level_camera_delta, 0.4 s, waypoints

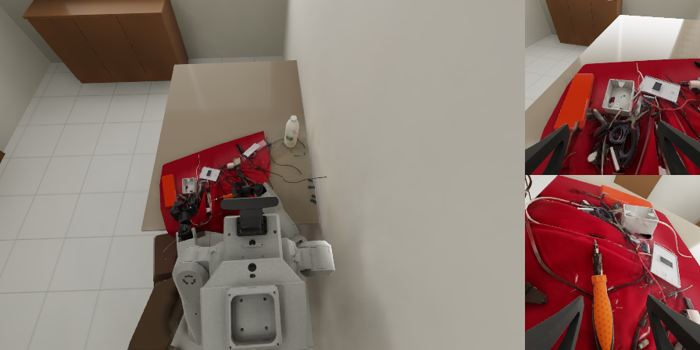R -202 1379 595, -86 50 11, -10 -38 92, 65. L -459 1294 497, -29 33 90, 95 0 31, 89. Camera 1489, -1 89 46, 100 1 0

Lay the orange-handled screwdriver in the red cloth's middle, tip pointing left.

R501502500499501501502 L500500500500500500500
